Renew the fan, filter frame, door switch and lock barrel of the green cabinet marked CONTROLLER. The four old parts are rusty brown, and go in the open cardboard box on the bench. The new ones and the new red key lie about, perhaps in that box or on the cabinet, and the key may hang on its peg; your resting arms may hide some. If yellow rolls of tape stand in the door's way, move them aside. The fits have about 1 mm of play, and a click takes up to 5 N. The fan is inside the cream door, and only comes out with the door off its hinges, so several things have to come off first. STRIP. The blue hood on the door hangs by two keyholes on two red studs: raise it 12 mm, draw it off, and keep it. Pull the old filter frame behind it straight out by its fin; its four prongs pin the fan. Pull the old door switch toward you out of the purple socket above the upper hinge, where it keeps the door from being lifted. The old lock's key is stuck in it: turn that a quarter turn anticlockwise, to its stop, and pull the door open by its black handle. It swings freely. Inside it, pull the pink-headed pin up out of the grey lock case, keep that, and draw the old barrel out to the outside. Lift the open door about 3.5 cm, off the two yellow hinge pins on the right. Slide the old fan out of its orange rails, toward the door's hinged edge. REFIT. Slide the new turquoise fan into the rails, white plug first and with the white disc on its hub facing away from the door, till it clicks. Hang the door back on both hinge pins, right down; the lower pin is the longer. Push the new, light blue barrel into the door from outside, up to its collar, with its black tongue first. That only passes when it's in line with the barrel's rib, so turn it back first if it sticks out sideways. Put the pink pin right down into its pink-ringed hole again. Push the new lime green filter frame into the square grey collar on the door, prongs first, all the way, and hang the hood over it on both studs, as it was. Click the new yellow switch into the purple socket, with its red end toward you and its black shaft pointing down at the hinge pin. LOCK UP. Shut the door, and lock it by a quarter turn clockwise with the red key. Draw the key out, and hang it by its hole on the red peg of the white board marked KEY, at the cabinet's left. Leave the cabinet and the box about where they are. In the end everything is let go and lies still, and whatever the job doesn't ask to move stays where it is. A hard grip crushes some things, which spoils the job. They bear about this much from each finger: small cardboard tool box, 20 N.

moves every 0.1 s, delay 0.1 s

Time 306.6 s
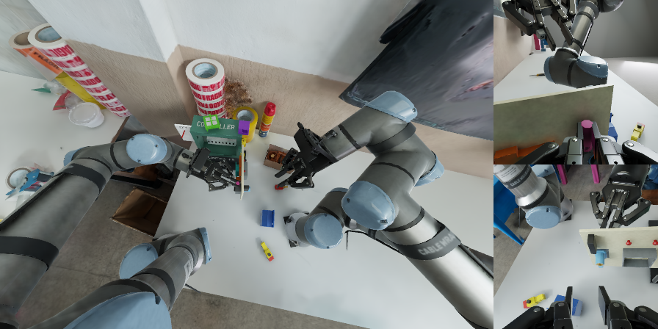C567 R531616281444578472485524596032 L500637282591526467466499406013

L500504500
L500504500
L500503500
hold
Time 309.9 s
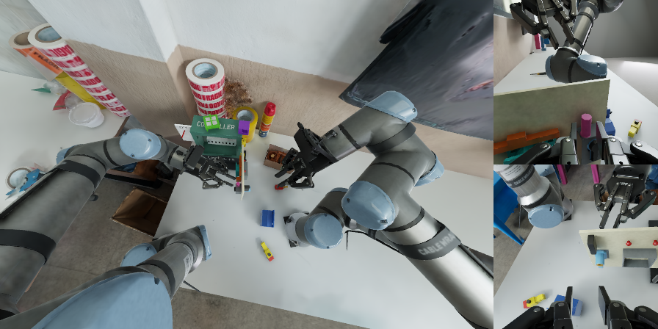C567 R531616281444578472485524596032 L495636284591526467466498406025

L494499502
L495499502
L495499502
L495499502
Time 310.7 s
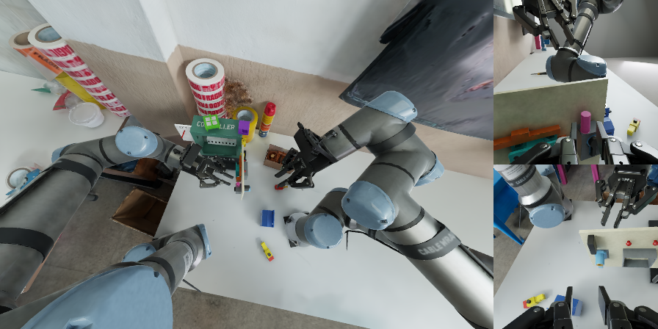C567 R531616281444578472485524596032 L493635285591526467466498406025

L499495500
L499496500
L499498500
hold
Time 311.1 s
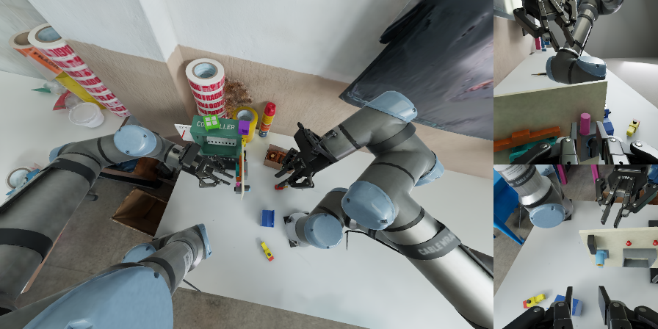C567 R531616281444578472485524596032 L493634285591526467466498406025

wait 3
R504499503500502500500
R514498510499508498500
R529497519496516495500
R546495526493525492500
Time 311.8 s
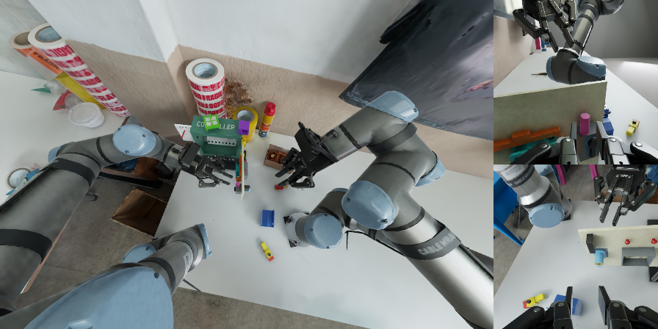C567 R533616282444578474489524596032 L492634285591526467466498406025

R561493530490532490500
R571492528488537489500
R574491522488538489500
R569491515488535491500
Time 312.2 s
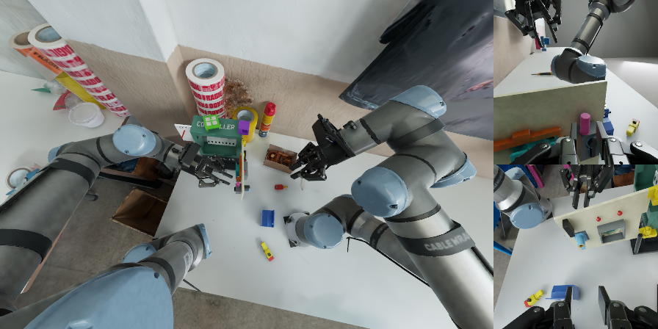C567 R547614289445582482517532593032 L492634285591526467466498406025

R555492508490528493500
R537495504493519496500
R522497501496511497500
R511498500498505499500
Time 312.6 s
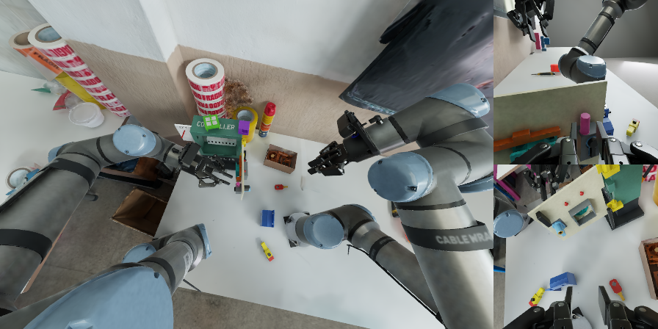C567 R559613292446583488538537585032 L492634285591526467466498406025

R505499500
R503499500
hold
hold
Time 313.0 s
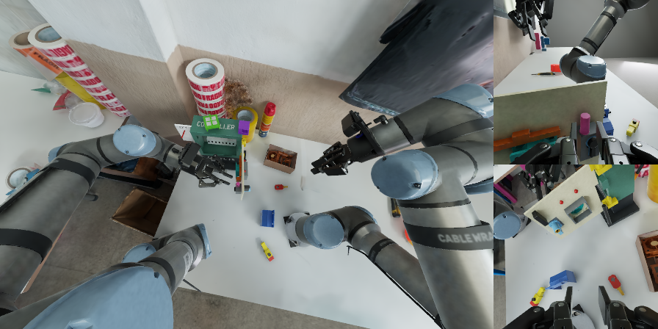C567 R561613292446584488540537584032 L492634285591526467466498406025

hold
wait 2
L500499499502503502500
L500496496504509509500
L499491494507517518500
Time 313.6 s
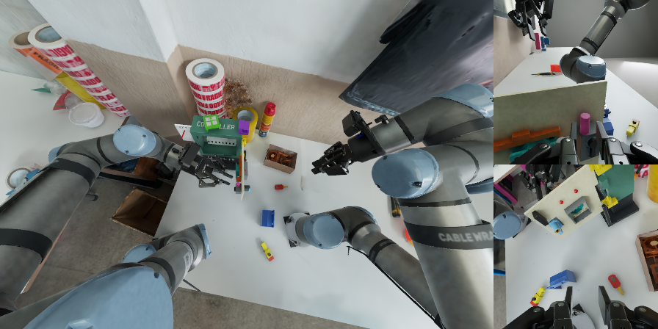C567 R561612292446584488540537584032 L493634284589529465464498407025

L497484494512524530500
L496474499518528540500
L497462507524528547500
L499449517531524550500
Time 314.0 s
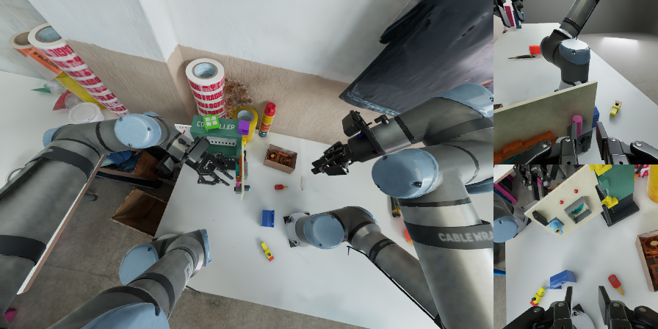C567 R561612292446584488540537584032 L492631283571552452447495415025

L502438525535518547500
L506435527535511539500
L507442524529506528500
L506457517521503518500
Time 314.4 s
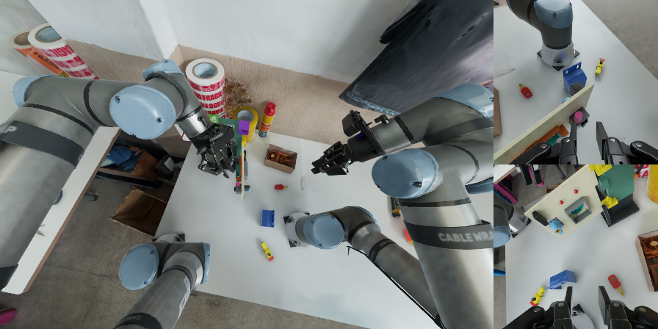C567 R561612292446584488540537584032 L492616289536586464437494423025

L504472510513501510500
L502484506507501505500
L501492503504500502500
L500495502
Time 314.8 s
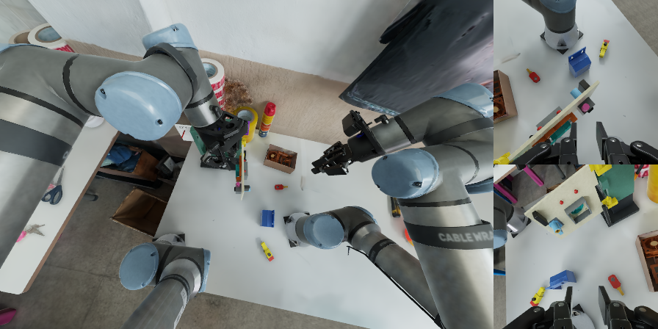C567 R561612292446584488540537584032 L493611290530591470436496423025

L500497501
L500498501
hold
hold
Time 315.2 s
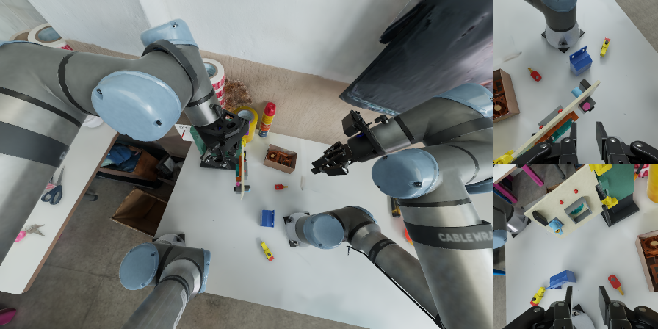C567 R561612292446584488540537584032 L493610291530591472436497423025

hold
L500501499
L501502498499499502500
L503504496499497505500
L505507493498495509500
L507509491498492512500
L509511489498490515500
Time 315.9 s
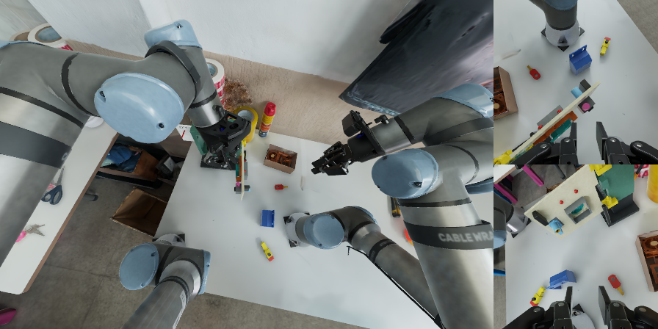C567 R561612292446584488540537584032 L494611289525593472440492421025

L510512487499488518500
L512513486501486520500
L513513485503484521500
L515513485505482522500
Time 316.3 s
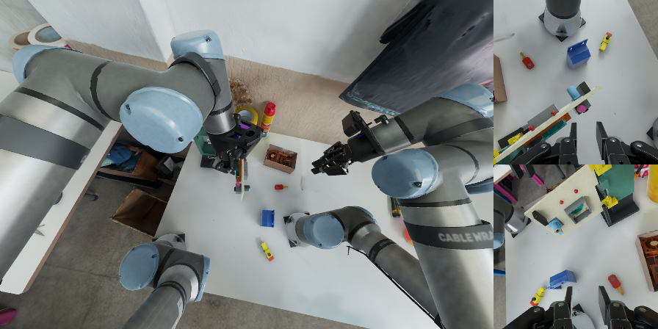C567 R561612292446584488540537584032 L497614286515595473449484415025

L516513484507480522500
L517513484508479522500
L517512485510479520500
L518510486512479519500
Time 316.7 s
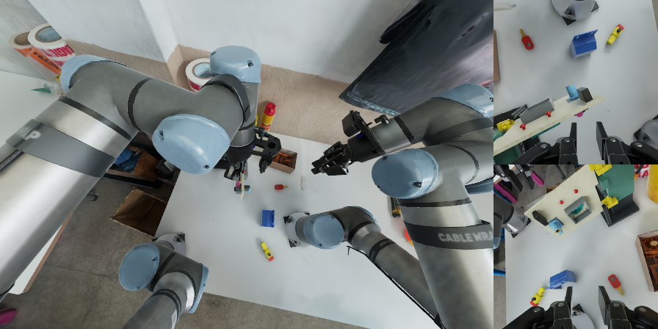C567 R561612292446584488540537584032 L501617283500598481469482407025

L518509486513480517500
L518507487514481515500
L517506488514482512500
L516505489513484510500
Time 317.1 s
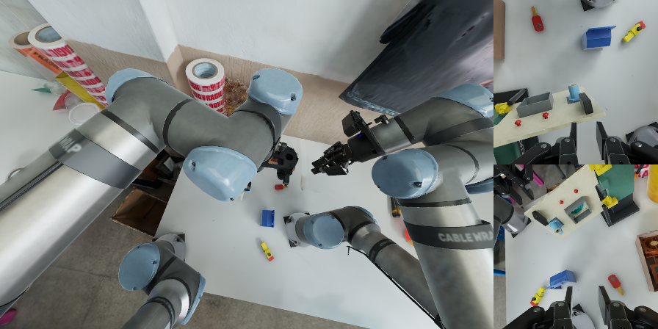C567 R561612292446584488540537584032 L505618280490599490485489402025

L515504491512486508500
L512503492510489506500
L509503494508492504500
L506502496505495502500
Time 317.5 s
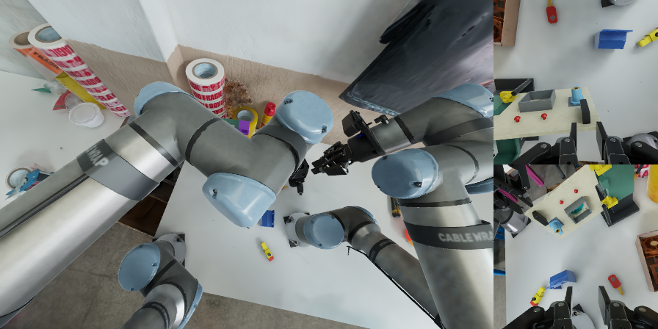C567 R561612292446584488540537584032 L508618278484599498496498400025

L503502498503497501500
L501502499
L500502499
L500502499
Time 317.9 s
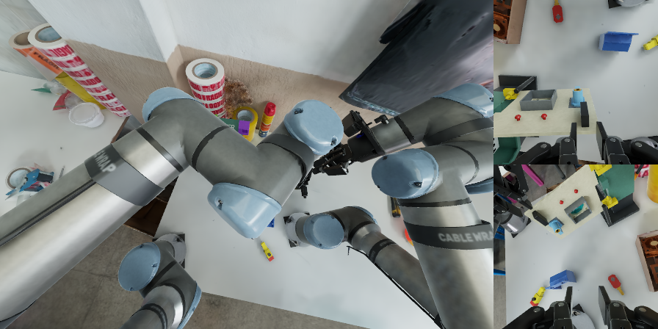C567 R561612292446584488540537584032 L509619277484599500499500400025

hold
hold
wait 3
L499506501500499501508
L499511501500498501508
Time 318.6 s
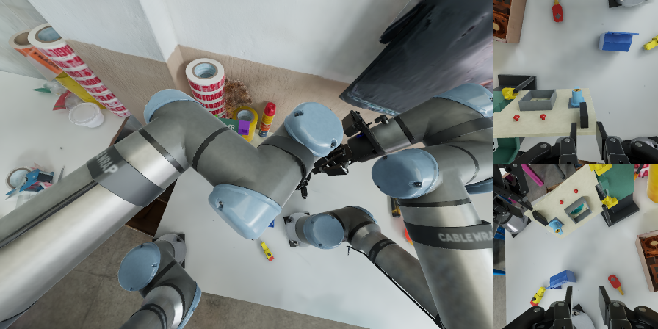C567 R561612292446584488540537584032 L509619277483599500499500400025

L498517501500498501508
L498521501500498500508
L498522501
L497523501
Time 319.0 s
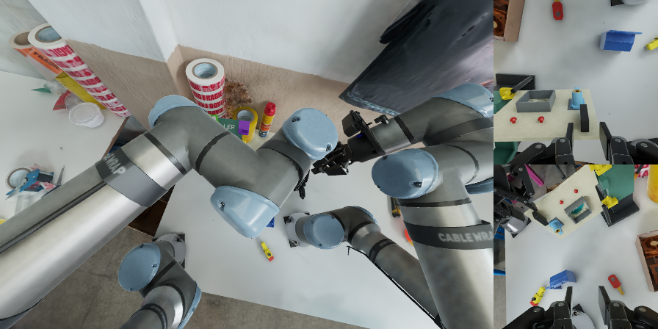C567 R561612292446584488540537584032 L509624277483598500501500400033

L496523501
L497518500
L497516500
L497514500
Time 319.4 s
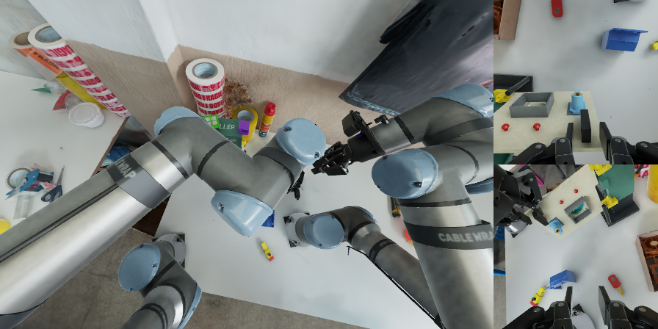C567 R561612292446584488540537584032 L508628277483599500501500400033

L498512500
L498509500
L499506501
L499504501
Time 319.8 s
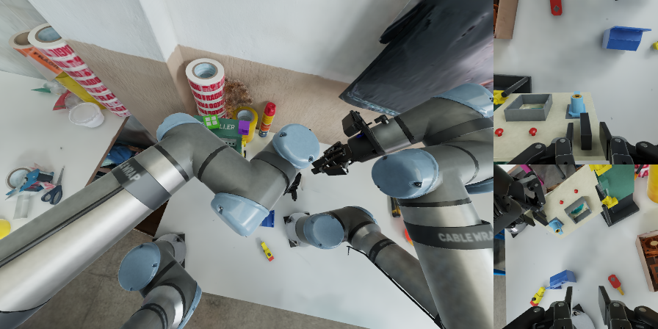C567 R561612292446584488540537584032 L507631277483599500501500400033

L500502501500499500466
L500501501500499500466
L500500500500499500466
hold
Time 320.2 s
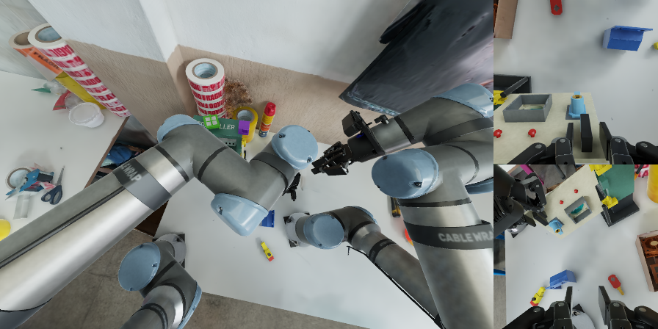C567 R561612292446584488540537584032 L507631277483599500501500400021

L500500500500500500478
L500500500499500500486
L500500500499500500486
L500500500499500500486
hold
